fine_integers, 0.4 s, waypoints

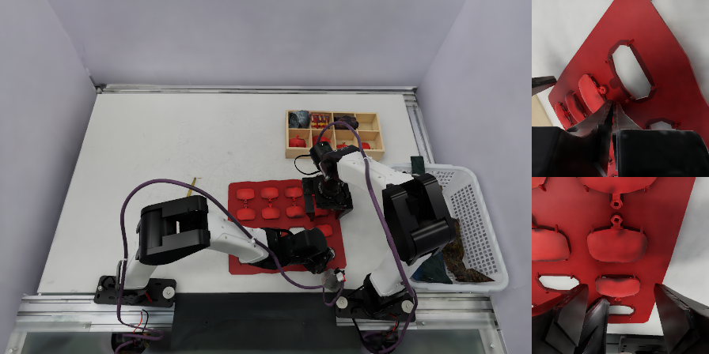R 232 -182 38, 5 2 -100, 13 -99 -1, 65. L 158 -163 17, 31 -65 -70, -62 42 -66, 0. Camera -184 -25 944, 51 1 -86, 5 -100 1
23213,-18153,3849,-31187,-2074,-857,6467,15831,-16278,1684,-11623,26252,-12115,0

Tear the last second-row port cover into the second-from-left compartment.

21724,-17760,3256,-31031,-1821,-870,6436,14998,-14501,-591,-11650,26713,-10814,0
